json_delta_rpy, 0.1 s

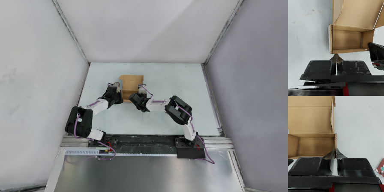R 346 31 57, 86 -4 -51, -4 -100 1, 8. L 320 195 54, 61 -24 -75, -3 -96 28, 0. Camera -179 2 985, 50 2 -87, 1 -100 -1

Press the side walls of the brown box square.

{"right": {"grip": 0.00}}
